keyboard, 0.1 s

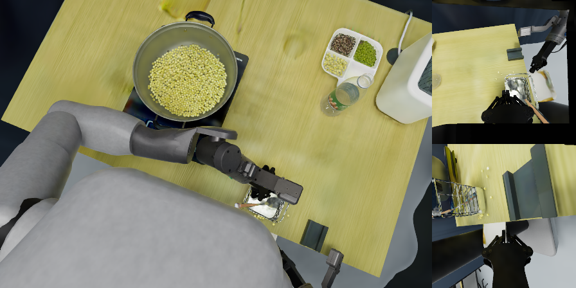R 169 910 -158, -39 64 66, 57 73 -38, 3. L 151 792 3, 58 77 -28, -44 0 -90, 2. Camera 887, 0 99 15, 100 0 0

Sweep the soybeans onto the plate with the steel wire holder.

R> x3 L> a3 s5 x2
